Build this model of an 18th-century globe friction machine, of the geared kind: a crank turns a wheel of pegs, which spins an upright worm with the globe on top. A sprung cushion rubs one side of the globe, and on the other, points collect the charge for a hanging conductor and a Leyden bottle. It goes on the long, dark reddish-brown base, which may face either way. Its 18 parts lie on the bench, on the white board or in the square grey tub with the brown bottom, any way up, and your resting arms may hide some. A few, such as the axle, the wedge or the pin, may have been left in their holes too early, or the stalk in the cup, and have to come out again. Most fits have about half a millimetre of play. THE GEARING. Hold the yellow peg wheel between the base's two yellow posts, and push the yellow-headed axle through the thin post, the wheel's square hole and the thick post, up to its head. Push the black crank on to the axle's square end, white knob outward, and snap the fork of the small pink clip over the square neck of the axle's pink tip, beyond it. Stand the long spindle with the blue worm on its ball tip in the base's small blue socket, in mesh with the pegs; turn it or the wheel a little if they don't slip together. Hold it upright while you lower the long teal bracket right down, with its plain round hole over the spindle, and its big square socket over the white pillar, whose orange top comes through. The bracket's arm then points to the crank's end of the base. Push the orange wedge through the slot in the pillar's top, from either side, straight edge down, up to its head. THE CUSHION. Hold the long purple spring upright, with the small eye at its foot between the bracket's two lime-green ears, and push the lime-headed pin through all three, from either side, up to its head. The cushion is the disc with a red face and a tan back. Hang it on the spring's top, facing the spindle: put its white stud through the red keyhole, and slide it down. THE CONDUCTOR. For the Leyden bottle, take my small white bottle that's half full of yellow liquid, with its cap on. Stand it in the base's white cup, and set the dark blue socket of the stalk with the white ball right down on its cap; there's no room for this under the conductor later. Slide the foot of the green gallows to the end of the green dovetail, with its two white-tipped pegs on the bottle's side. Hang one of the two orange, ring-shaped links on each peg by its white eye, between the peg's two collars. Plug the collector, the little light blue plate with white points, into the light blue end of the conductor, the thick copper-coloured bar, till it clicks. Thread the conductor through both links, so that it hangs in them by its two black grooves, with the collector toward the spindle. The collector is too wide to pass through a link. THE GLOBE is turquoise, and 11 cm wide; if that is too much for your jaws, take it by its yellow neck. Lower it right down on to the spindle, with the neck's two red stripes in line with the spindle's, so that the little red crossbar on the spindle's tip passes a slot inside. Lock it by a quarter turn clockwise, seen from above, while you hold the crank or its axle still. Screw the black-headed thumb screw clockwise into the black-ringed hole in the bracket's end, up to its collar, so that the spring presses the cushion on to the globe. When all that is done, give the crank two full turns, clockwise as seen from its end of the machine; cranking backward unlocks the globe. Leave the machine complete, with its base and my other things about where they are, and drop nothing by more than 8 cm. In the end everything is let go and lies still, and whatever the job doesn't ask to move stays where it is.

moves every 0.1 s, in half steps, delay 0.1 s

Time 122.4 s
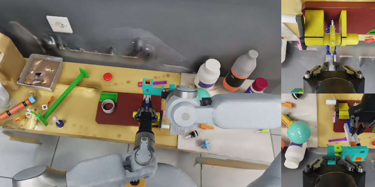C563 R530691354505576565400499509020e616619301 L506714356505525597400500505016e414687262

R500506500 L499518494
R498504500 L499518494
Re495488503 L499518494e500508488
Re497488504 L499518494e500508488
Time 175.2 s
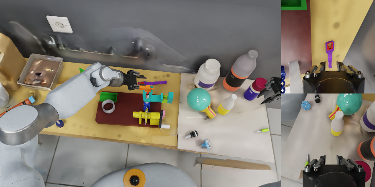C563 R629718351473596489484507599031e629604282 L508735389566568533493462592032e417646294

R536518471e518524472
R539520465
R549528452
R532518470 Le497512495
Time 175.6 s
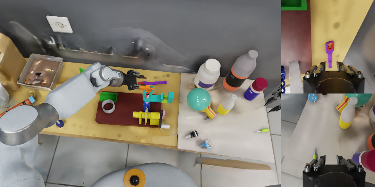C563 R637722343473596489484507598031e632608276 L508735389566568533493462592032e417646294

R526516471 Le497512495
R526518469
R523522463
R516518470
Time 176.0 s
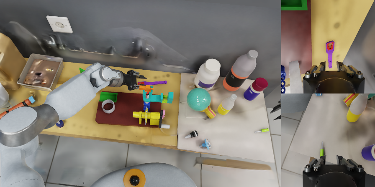C563 R644726336474596489485507599031e635611271 L508735389566567533493462592032e417648293

R508510485
R504512488
R504514488e506514487
R504516484e506516485
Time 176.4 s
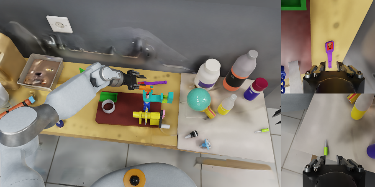C563 R645729333473596489485507599031e636614267 L508735389566567533493462592032e417648293

R499512490
R501510492
R501510492
R501510490
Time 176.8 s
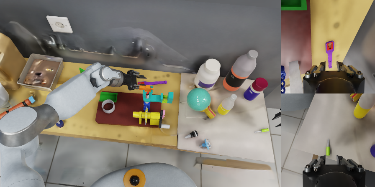C563 R646731331473596489485507599031e637616265 L508735389566568533493462592032e417648293

R501510490
R501508494
R501506496
R501504496
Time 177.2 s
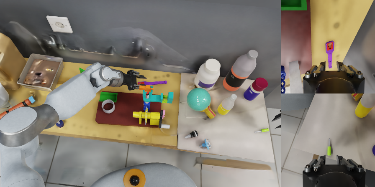C563 R646733330473596490485507599031e637616265 L508735389566568533493462592032e417648293

hold
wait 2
R497514495 L509510505
R491528495500502498500 L519520509
R489536488 L531526508
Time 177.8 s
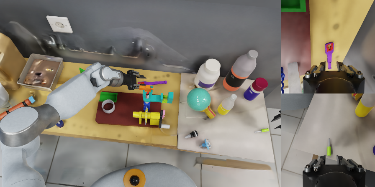C563 R645735330474596490486506599031e637616265 L509737390566568533493462592032e419649294

R488534488498502498500 L529524508
R493522489e500506498 L515516506
R495518493 L511514506
R494518497 L513516506
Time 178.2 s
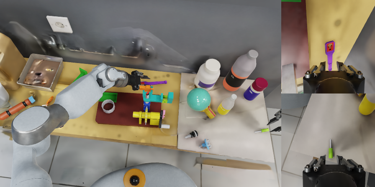C563 R644740329474596490487507599031e637616266 L512740391566567533493462592032e424651295

R497518495 L518516502
R500510498 L510510499
R501510496 L508508501
R502510498 L510508501
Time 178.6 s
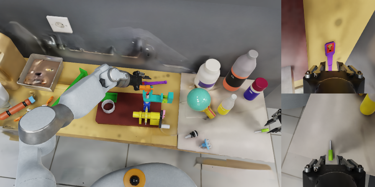C563 R642743328474596490487507599031e636616269 L514743392566567533493462592032e427653296

R501510496 L512508500
R502510498 L510508501
R500510498 L510508501
R502510498e500506500 L512508502
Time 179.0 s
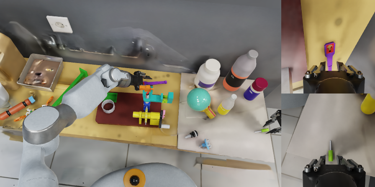C563 R642745328474596490487507599031e635616270 L515744393566567533493462592032e429654296

R502506498500500500470 L508506499500500498468
R502502498500502500470 L506502499500500498468
R504500499500502500481 L502500498500500500479
R504498501500500500489
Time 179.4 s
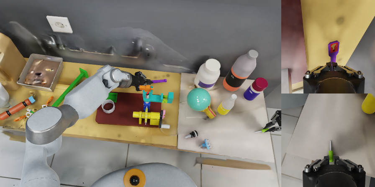C563 R642746328474596490487507599013e635617270 L516745393566567533492462592001e431655296

R504500499500500500489
R504500501500500498489
hold
hold
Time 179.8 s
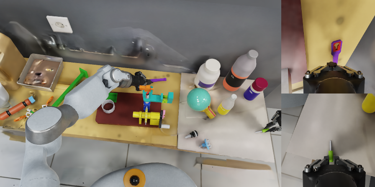C563 R642746328474596490487507599013e635617270 L516745393566567533492462592000e431654296

hold
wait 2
L500500500500500500533
L500500500500500500533
L500500500500500500525
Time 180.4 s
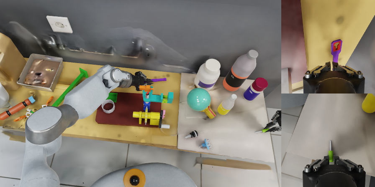C563 R642746328475596490487507599013e635617270 L517745393566567533493462592016e431654296

L500500500500500500508
hold
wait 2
L489488492
L478476487
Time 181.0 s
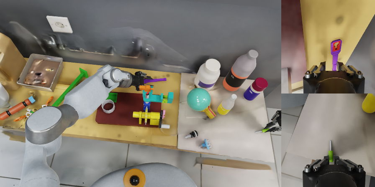C563 R642746328475596490487507599013e635617270 L516744393566567533493462592032e429654296

L469466490
L476464487
L478464487
L478464487
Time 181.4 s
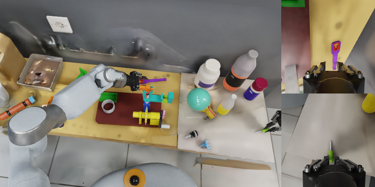C563 R642746328475596490487507599013e635617270 L510739390566568533493462592032e421650294

L487476494
L500488498
L506494499
L502496502
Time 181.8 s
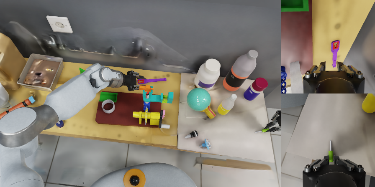C563 R642746328475596490487507599013e635617270 L508736388566568533493462592032e416648293

L499496504
L499496504
L499496504
hold
hold
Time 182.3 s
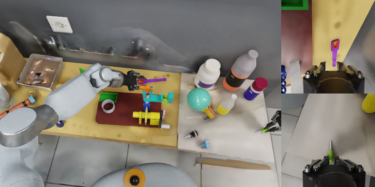C563 R642746328475596490487507599013e635617270 L508735388566567533493462592032e416648293

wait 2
R500500500500500500518
R500500500500500500518
R500500500500500500515
R500500502502502500506
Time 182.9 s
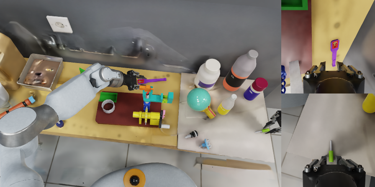C563 R642746328475596490486507599026e636617270 L508735388566567533493462592032e416648293

hold
hold
hold
hold
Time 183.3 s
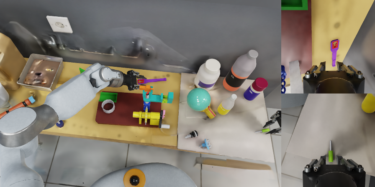C563 R642746328474596490487506599029e636617269 L508735388566567533493462592032e416648293

R502490500
R504482503
R507464507
R511450510
R510444516
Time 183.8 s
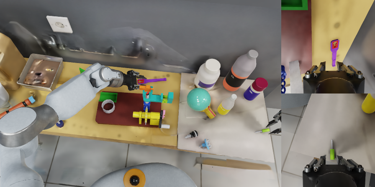C563 R644741327475596489487508599030e637618265 L508735388566567533493462592032e416648293

R510442517
R504464515
R498486512
hold
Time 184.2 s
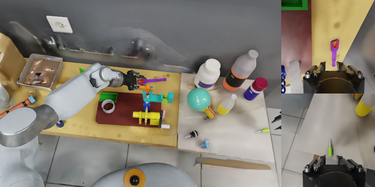C563 R646733329475596491487506599030e639621259 L508735388566567533493462592032e416648293

hold
hold
R500484502490498499500 L489490488
R499468508482498498500 L477480477
R491456523481496491500 L473478460
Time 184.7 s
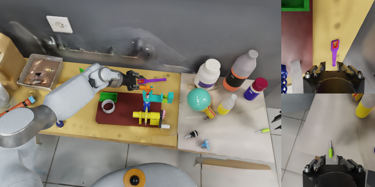C563 R645731330474596487487510599030e638619263 L506734387566567533492462592032e414647292

R480454526481496489500 L481482447
R474460525487498494500 L489488448
R470464528491498493500 L493492449
R463464531491498493500 L493494447
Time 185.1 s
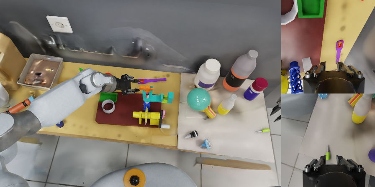C563 R640722334479595475487522597030e633612274 L501730379566567534492462592032e404644287

R448458541493496495500 L492494442
R466472528495496495500 L496496459
R465480521497498495500 L498498467
R452478526497498494500 L499496465
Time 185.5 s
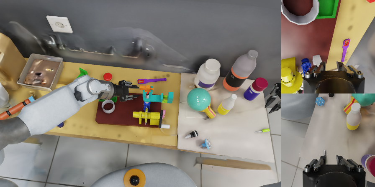C563 R632715341483594471487527595030e629607281 L499729371566567534492462592032e397642282

R438468536499496494500e468460538 L495498461
R458476526e471462532 L500498472
R467482522499498494500 L500502486
R454484524499498492500 L501502494
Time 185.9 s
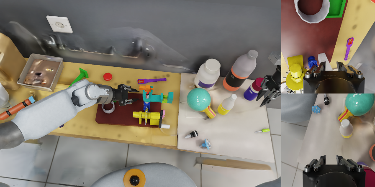C563 R623710346487594470487529595030e625601287 L499728366566567534492462592032e394642280

R437478536501496492500 L499502496
R456484524 L499502496
R457488522503498496500 L499504496
R446490527503500494500e466468528 L501502496
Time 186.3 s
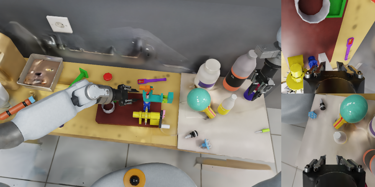C563 R613707351492595470488529595030e620597292 L499728366566567533492462592032e394641279

R431484535505496493500e457460534
R461490521503496492500
R457496516503498494500
R446496525505500493500
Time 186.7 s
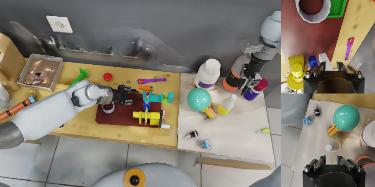C563 R603705357496596473488527596030e614592296 L499728366566567533492462592032e394641279

R429494531507498493500
R453496520
R453502516503498496500e465480521
R444504525507500493500e458480526
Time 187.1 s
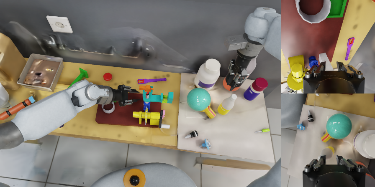C563 R592704362500597477490523597030e609589300 L499728366566567533493462592032e394641279

R436504527508498489500
R455504516505498495500
R453506516505498495500
R444510523509500493500
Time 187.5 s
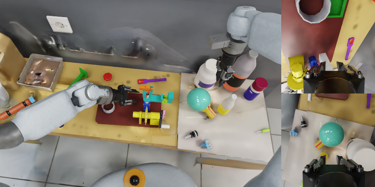C563 R582705367505598482491518598030e601586305 L499728366566567533493462592032e394641279

R428510526511496493500
R451508515507498495500
R453512516507500493500
R444516525509500491500
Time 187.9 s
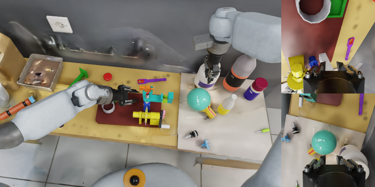C563 R571706372510599489492512599030e595585309 L499728366566567533493462592032e394641279

R428518524511498491500
R451512515507498495500e475510517
R454516512507498495500e475512517
R446522523513502492500
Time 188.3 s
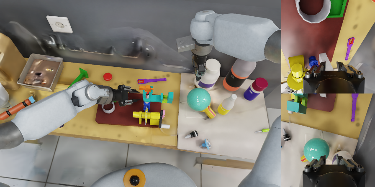C563 R561709377515599496492505600030e588586313 L499728366566567533493462592032e394641279

R430526525516500490500
R452518513509500495500
R454522512502498498500
R448526523505500497500e438512526
